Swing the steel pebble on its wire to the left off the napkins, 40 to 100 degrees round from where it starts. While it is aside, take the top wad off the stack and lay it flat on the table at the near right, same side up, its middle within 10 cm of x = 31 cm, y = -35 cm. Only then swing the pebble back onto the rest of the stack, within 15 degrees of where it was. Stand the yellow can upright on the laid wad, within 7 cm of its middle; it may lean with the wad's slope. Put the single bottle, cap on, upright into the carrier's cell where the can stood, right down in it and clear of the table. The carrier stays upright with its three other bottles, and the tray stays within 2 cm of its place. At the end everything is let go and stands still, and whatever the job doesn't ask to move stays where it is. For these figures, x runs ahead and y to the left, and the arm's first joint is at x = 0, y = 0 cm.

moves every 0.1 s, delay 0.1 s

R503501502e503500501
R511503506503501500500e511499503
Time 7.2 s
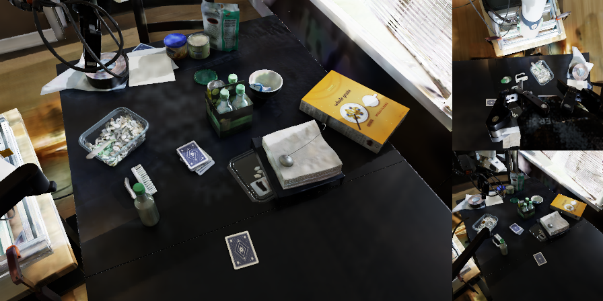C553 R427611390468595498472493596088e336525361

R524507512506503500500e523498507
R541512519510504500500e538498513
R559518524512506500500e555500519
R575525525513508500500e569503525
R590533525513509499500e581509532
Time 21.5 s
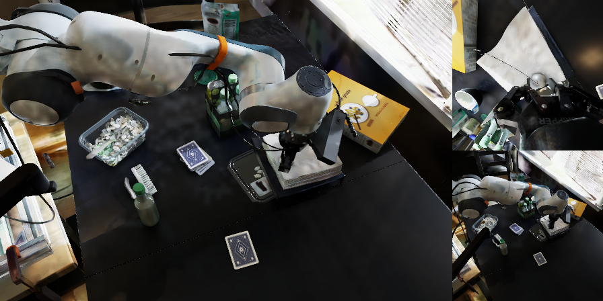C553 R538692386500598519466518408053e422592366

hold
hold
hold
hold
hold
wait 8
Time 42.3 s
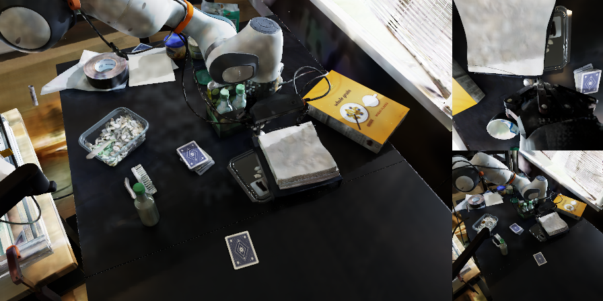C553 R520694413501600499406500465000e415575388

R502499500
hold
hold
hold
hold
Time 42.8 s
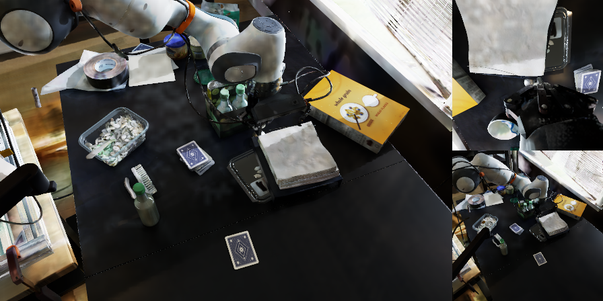C553 R520694413500600499406499465000e415576388

R500501502
R499501503
R499500502
hold
hold
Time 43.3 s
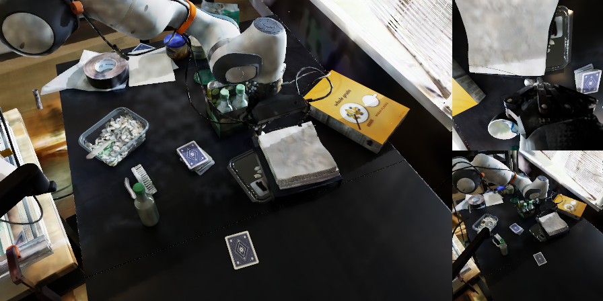C553 R520694413499600500407499464000e416577387

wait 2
R504499492
R507499484
R511499477
R512500473
R513501474
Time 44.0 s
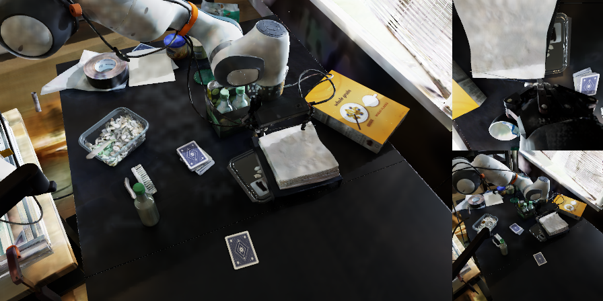C553 R522694408499600500407499464000e416577385

R513501476
R513502478
R512502479
R509502486
R506502493
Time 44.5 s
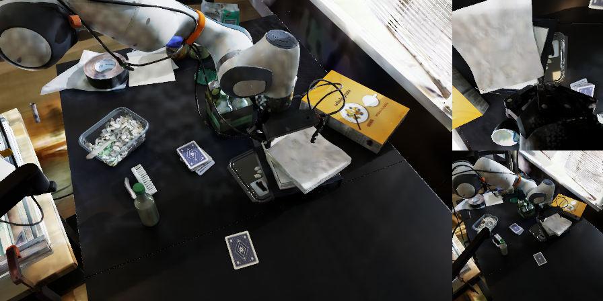C553 R526693399499600500406499465000e418579381

R499487502
R492471507
R483454499501506498540
R474440489502512495540
R463436479503519493540
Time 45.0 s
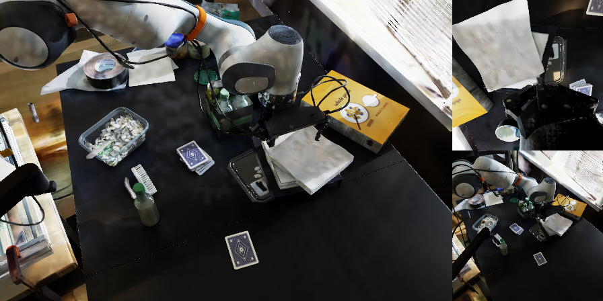C553 R527686398502600500406502466012e415573380

R455438471504524491540
R449442467506527490540
R445446466507529489532
R444447467507530489524
R444447468507530489515
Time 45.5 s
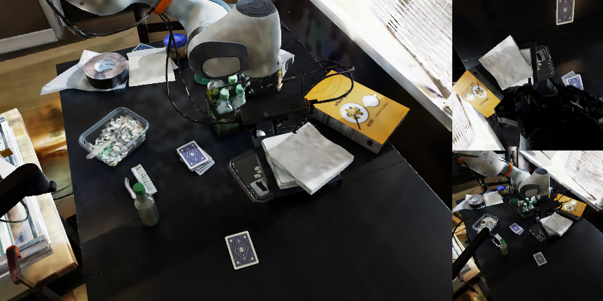C553 R520666388514599502401514490051e403553377

R448450471507528489506
R451454475507526489500
R461469485506519492500
R470482493504512495500
R480492499503508497500
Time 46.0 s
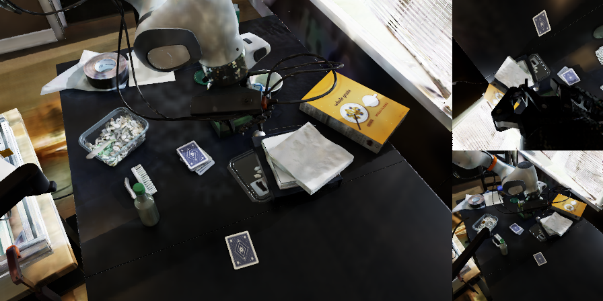C553 R507650378525597502405525518062e385537373

R487497501502506498500
R491499501502505498500
R493498500502505498500
R494497500502504498500
R495496501501502498500
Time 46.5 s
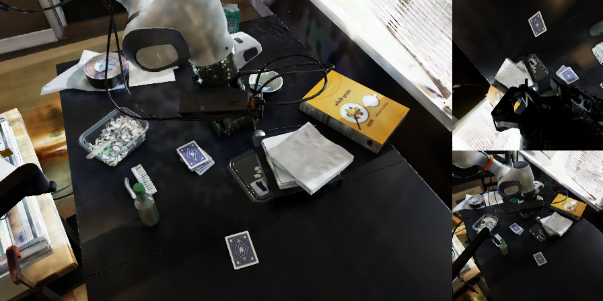C553 R505650378527596501406526522062e382535373

R497496501
R498498501
hold
hold
R502501500
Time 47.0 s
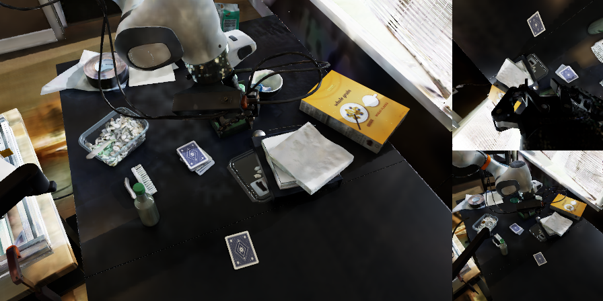C553 R503649378528596502407527523062e380534373

R502501500
R502501500
R502501500
R502501500
R502501500
R502501500
R502501500
R502501500
R502501500
R502501500
R502501500
R502501500
R502502500501501501500e503502500
R502505499502503502500e505503501
R501509497504506503500e507504501
R500515494505511505500e510506502
R498521491507515506500e513508503
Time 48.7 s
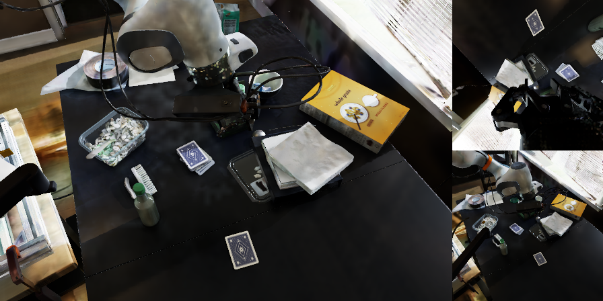C553 R504651378527596504407525528062e382535374

R497526489509520508500e517510504
R496530489511524510500e519512506
R496533490513528511500e522515507
R496536490514531512500e524517509
R497538491514533513500e526520510
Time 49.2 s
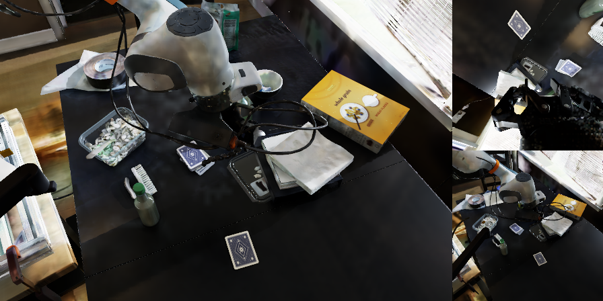C553 R502661374521597510416512553062e387539375

R498539491515536513500e527522511
R501540492516538513500e528525512
R503539492516539512500e529527513
R506539493517540512500e529529514
R509537493517541511500e528531515
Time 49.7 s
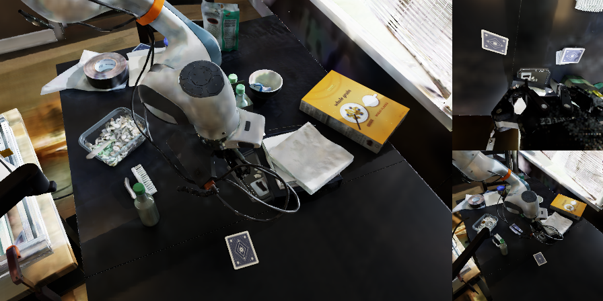C553 R501676369515596523448488585062e397547378

R513535493517541510500e527533516
R517533493518541509500e526535517
R521530493518541508500e525536518
R526527492518540506500e524538518
R530523491518539505500e522539518
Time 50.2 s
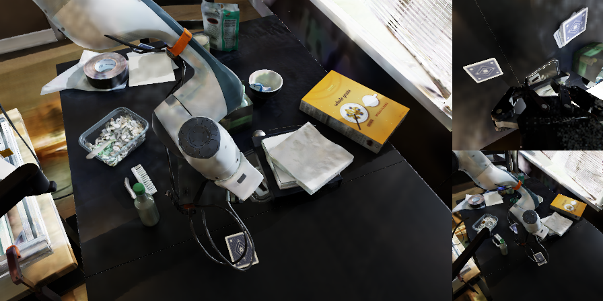C553 R506689365525590536503462593062e406559383

R533519491518537503500e520539518
R536515491518535502500e518540518
R538511491518532500500e516540517
R540508491518530498500e515539517
R540504492518527497500e513539516
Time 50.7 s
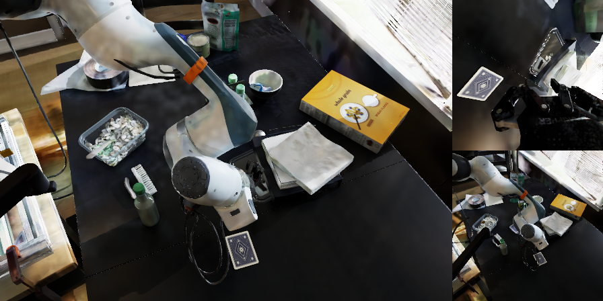C553 R520694360545580540539442572062e413571389

R539501493517525496500e511538516
R538498494517522496500e509537515
R537495496516519495500e508535514
R535493498516516495500e506533512
R532492499515514495500e505531511
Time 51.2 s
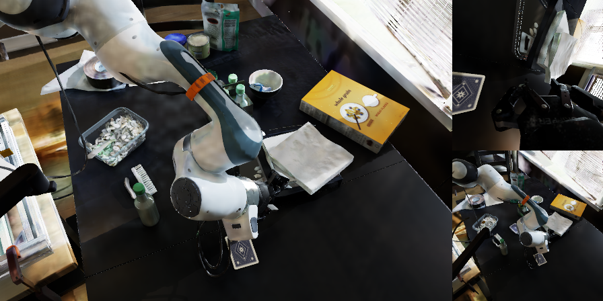C553 R535691357564566539549426546062e416583394

R528492500514512496500e504529510
R524492501513510496500e503526508
R519493502512508497500e502522507
R515495503511506498500e502519505
R510497502509504499500e502515504
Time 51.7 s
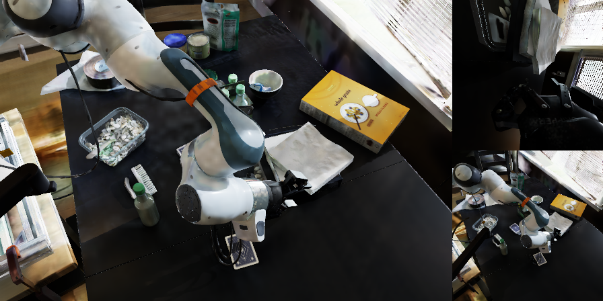C553 R545686356574556538546417531062e417590396

R506499502507503500500e501511502
R502501501505501501500e501508501
R499503501505501502500
R498503501504501502500
R497503501504501502500
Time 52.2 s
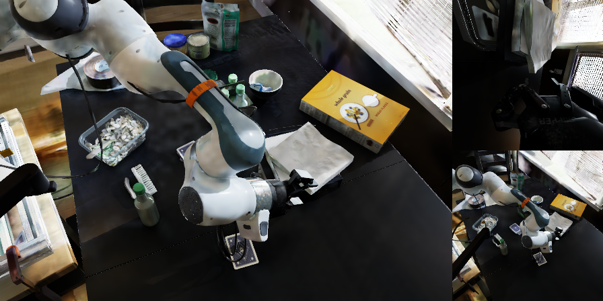C553 R548685357576552538545415527062e417593397

R496503501504500502500
R496503501503500502500
R497503500
R498502499
hold
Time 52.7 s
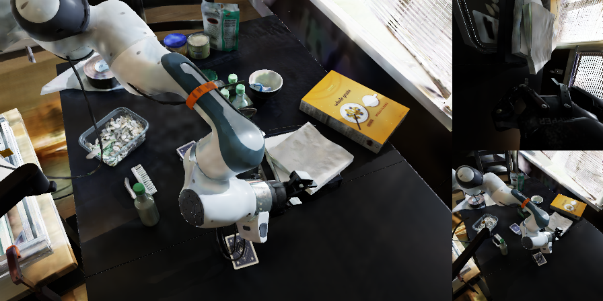C553 R547686357576552539546415524062e417594397

hold
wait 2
R499506506502501498500
R500512513503501496500
R502518518503501494500
R503523522502501493500
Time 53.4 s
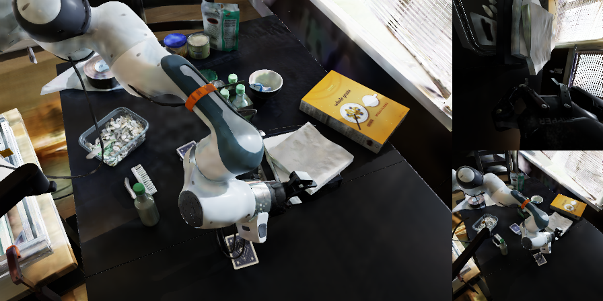C553 R547686358577550540545413521062e417595398

R509520520501500494500
R515516517500500496500
R521510512498500497500
R524506509498501498500e507508485
R525505507e508507482
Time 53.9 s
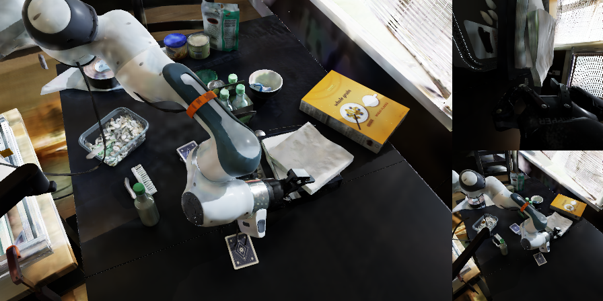C553 R550692366579546541542411519062e417600399

R525504506
R520503502
R514504499
R509505498
R506505497
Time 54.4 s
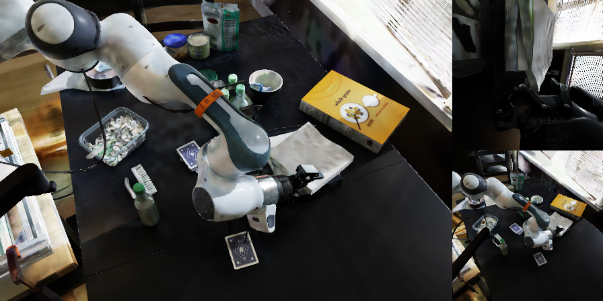C553 R555692368580544541540410519062e419602396

R505505498498500500460
R503504499499500500460
R502502499499500500460
R501501499499500500460
R500500500499499500460
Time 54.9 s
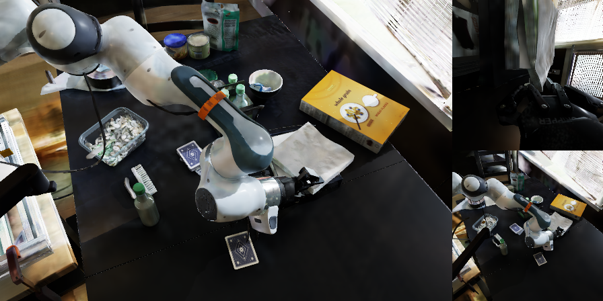C553 R557694367580545540541411519031e419602394

R499499501499499499469
R498500502499499500478
R497501502500500500480
R497501502500500500480
R497501502500500500480
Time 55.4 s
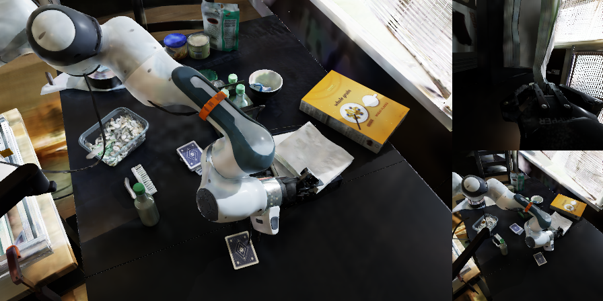C553 R557693367580545540540411520020e420602393

R497501502
R497501502
R497501502
R497501502
R499493497502500498490
R501484491503500496490
R503476484504500493490
R505468477506500490490
R507460470507501488482e505479477
R508455463508502487484e506476472
R505450458508503486485
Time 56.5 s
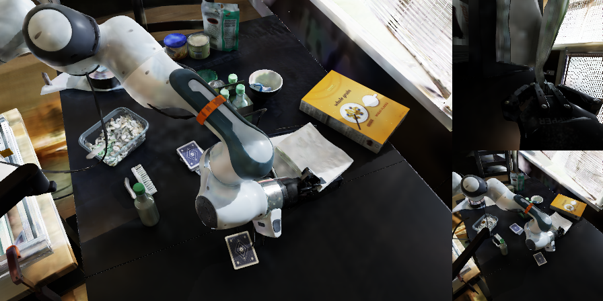C553 R558688365582539543534408518015e420600391

R502444457509503486485
R502451467508503489485
R501463480506503492490e500478486
R500476491504502494490e499484492
R500483496503501495490
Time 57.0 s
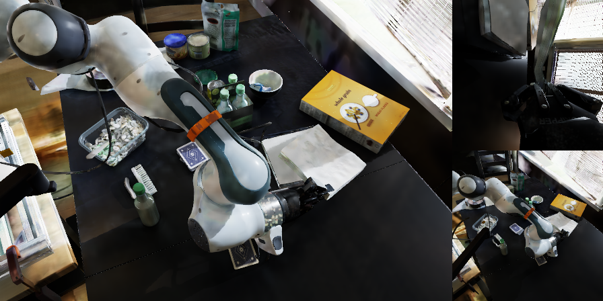C553 R558678354585528544525404513015e421595384

R500486495502501496490
R501485492502501497490
R501486490502502497490
R501489492502502497490
R501494495
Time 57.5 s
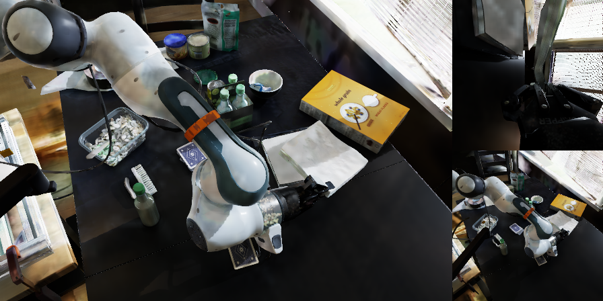C553 R558674353587524544522403511015e421593383

hold
R500501502
R500502502
hold
hold
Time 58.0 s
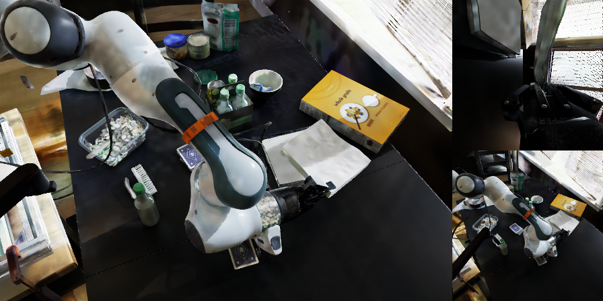C553 R558674353587523543521403509015e421592383

hold
R488503493500499500490
R475506485500499499490
R474506485
R468505480500499498490
R465503478501499497490e498481487
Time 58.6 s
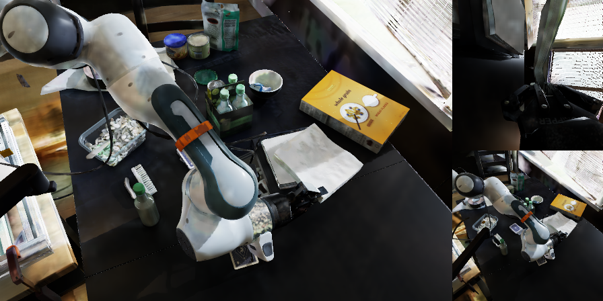C553 R553676350587522544520403510015e421591382

R460502476501500497490e498479484
R468500480502500497490
R465499481
R463500482501499499490
R458502480501499499490
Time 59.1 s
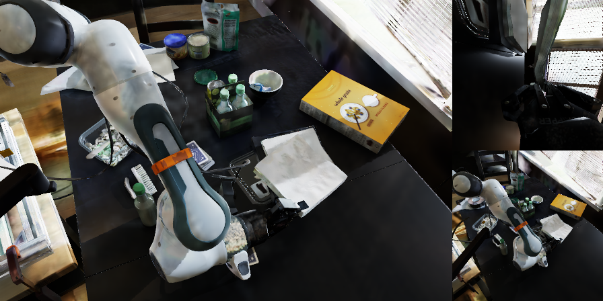C553 R539678342588517544515401508015e421586378

R466502483e497483484
R464501481501499500490e497483482
R463500480501500500490
R459499477501500499490
R467499481
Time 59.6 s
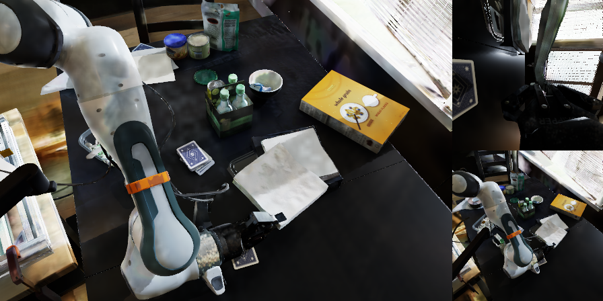C553 R527680336589514544513401507015e420583374

R465499480501500500490
R464499478
R460499475500501501490
R467498478
R466497477500501501490
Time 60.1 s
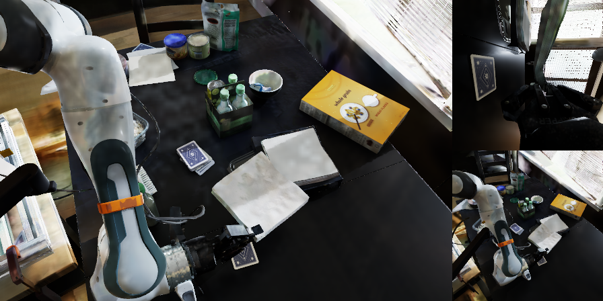C553 R514681329590512542511401505015e420581370

R464496476500501501490
R460496473500502502490
R466496476
R465495475499502503490
R464493475499502503490
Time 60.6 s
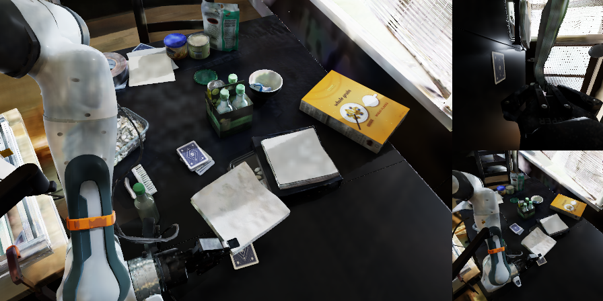C553 R500681321592511538510401504015e419578367

R460493472499503503490
R468493476499502503490
R466493475499503503490
R465492474499504504490
R461491472499505505490
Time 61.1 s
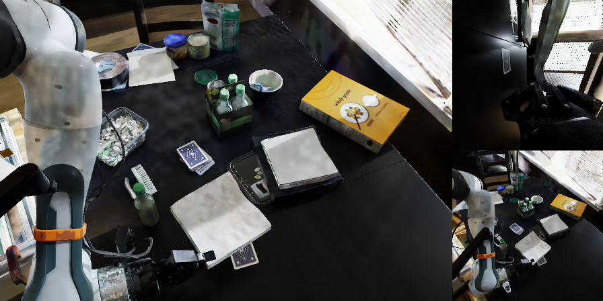C553 R488680314593513533512401505015e418576365

R468491476499503504490
R466491476499504506490
R464491475498505508490
R460491473497507510490
R469491477497506509490
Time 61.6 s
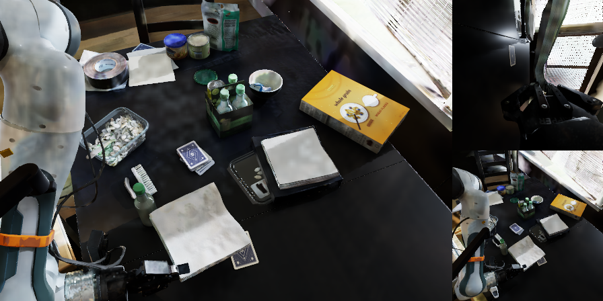C553 R473679306595519525519402504015e416572364

R470495480496507514490
R471498483495507519490
R479498487496506517490
R485503490497505519490
R490508490498505520490
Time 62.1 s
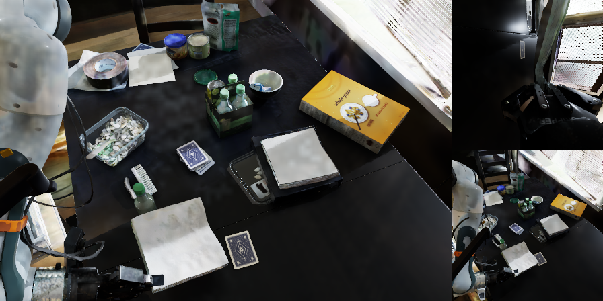C553 R462680302592536516535407508015e413566369

R493510489498504519490
R497509488499503516490
R500507488499502513490
R501506486499502511490
R502505484499502510490
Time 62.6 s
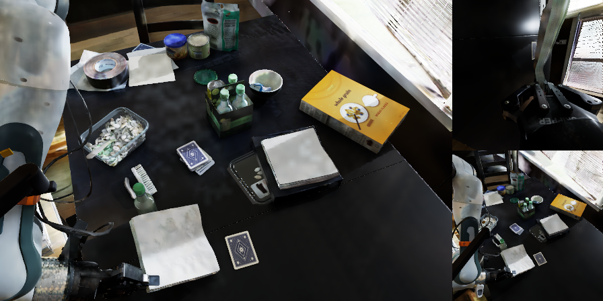C553 R460686303586550513549413508015e411564375

R504504483498501509490
R505505483498501509490
R507506483498501510490
R508504484498501508490
R508502484499500507490
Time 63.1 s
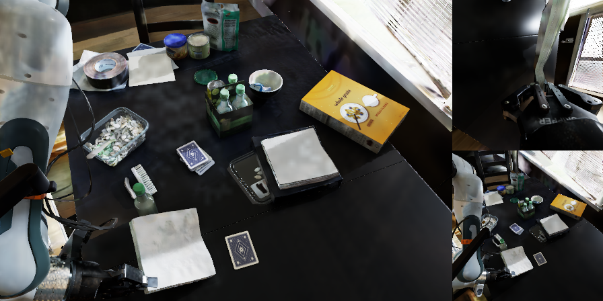C553 R458689303582555512555417508015e411564377

R508500484499500506490
R507500482499500505490
R508499482498500505490
R508499482498501505490
R507498484499501504490
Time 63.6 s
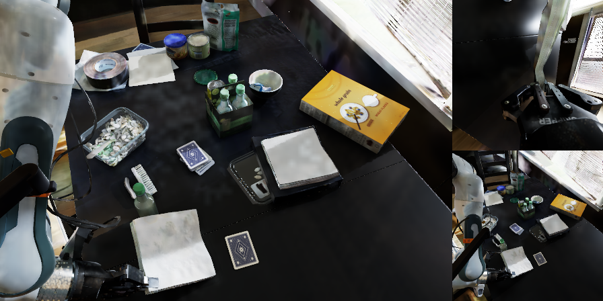C553 R459689302581557512557418508015e411564377

R505499490500500503490
R502500495
hold
hold
R499500502
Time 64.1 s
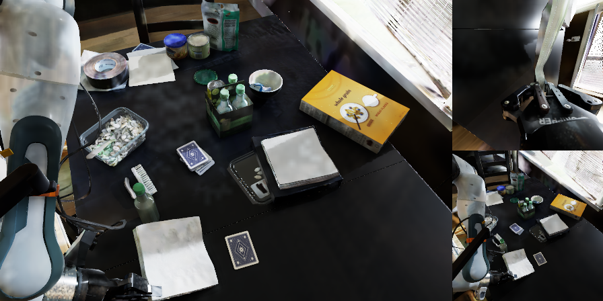C553 R460689299579560512560420509015e412566378

R499499502
R499499502
R499499502
R499499502
R499499502
R499499502
R499499502
R499499502
R499499501
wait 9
R500510500500500498514
R498521500500500496512
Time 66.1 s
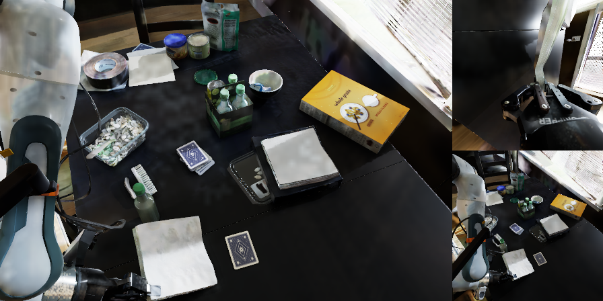C553 R460689299579560512560420508015e413567378

R496531499500500495525
R494539495499500494517
R494540491498500496510
R496539489498500497500
R500530489
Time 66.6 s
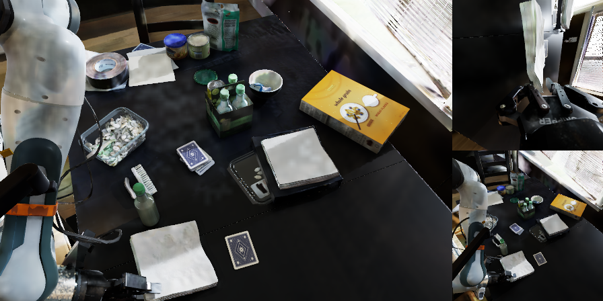C553 R457698301582556513556417506040e415571373

R503522490
R495514490
R487509489
R478507488
R471505487
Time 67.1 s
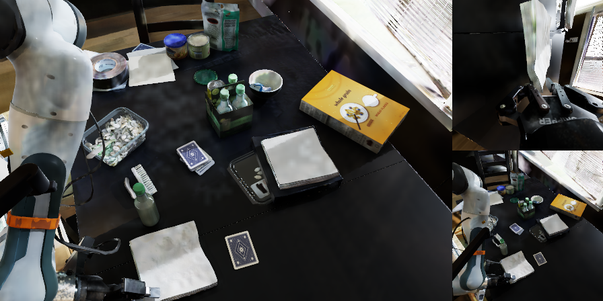C553 R456701301582556513555417506040e417575371

R474493493498502501500
R479482499498502501500
R486467519498505504460
R490455539499509506460
R499451556499510509463
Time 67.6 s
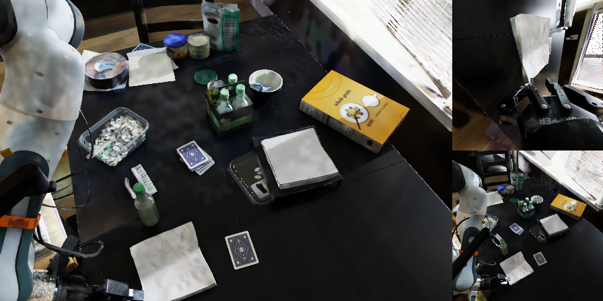C553 R448695300581558508557418507028e412568376

R508450567500510511473
R515457562501508509482
R520464552502506508491
R521469539501504507500
R517477520500503505500
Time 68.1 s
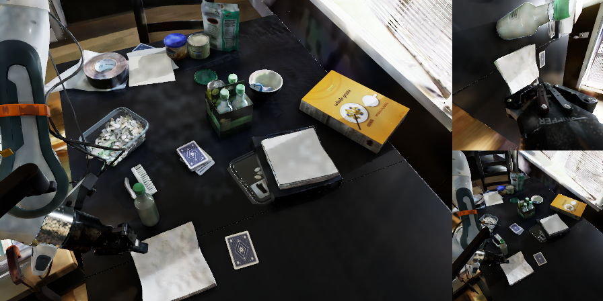C553 R454681324573569503569427503000e391548397

R522477515500500505500
R530476515499498505500
R538472517499497506500
R536475514498498504500
R539475514498497505500
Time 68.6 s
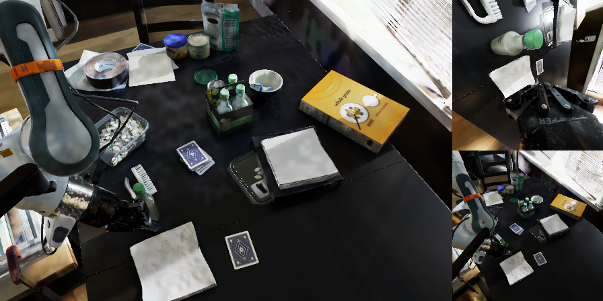C553 R459676332567574505574433504000e382543399

R540475514498496505500
R545473516498494506500
R540476511497496504500
R542476512497495504500e500502504
R543478513497494505500
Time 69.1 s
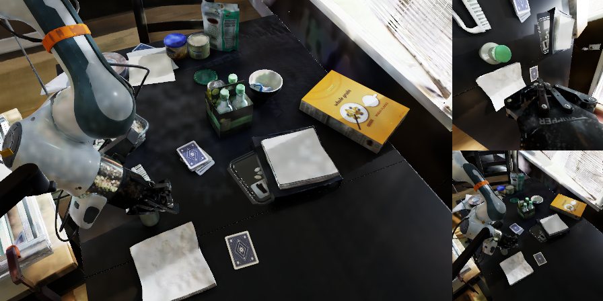C553 R471670339560579510579439511000e379541400

R544479514497494505500
R543480512496494505500
R538484508496495504500
R533487504496497503500
R529491501496498503500
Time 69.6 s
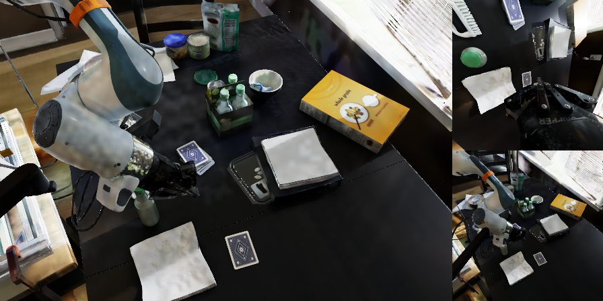C553 R482664345554583516581444519000e379541400

R526493499496498502500
R524495499496498502500
R522496499497498502500
R521496500497498502500
R521496501498498502500
